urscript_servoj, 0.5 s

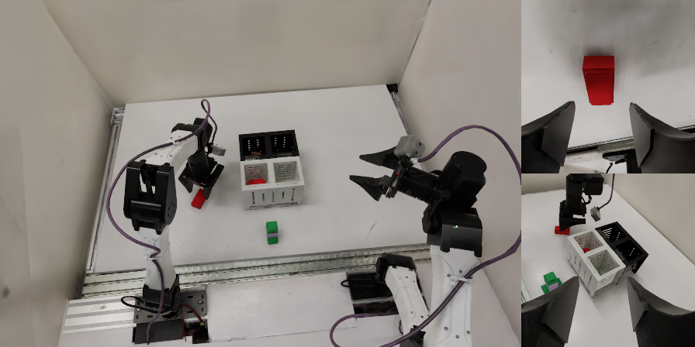R joints -15 35 58 -33 -67 -22, 183 -197 364, 61 79 -7, 78 -58 22, 51. L joints -16 118 92 -65 0 13, 340 220 54, -3 1 -100, -48 -88 0, 61. Camera -184 49 966, 53 -3 -85, -10 -100 -2
servoj([-0.2665, 0.6053, 1.0094, -0.5765, -1.1772, -0.3839]) # right
rq_move(104) # right
servoj([-0.2724, 2.0645, 1.5998, -1.1386, -0.0047, 0.2238]) # left
rq_move(75) # left

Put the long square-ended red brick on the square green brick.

rq_move(101) # right
servoj([-0.2659, 2.0681, 1.5213, -1.0405, -0.0068, 0.2211]) # left
rq_move(72) # left
